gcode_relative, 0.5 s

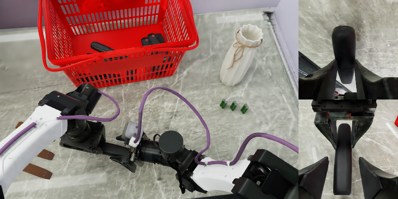R 241 94 105, 25 95 -17, 97 -25 2, 56. L 253 147 87, 0 0 -100, 97 -25 0, 32. Camera 14 0 870, 44 0 -90, -1 -100 0

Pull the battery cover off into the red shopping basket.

T1 G91 G1 X0.0 Y0.3 Z0.0 A-0.3 B0.2 C0.3 S55.9
T2 G91 G1 X0.0 Y0.0 Z0.0 A0.0 B0.0 C0.0 S0.0
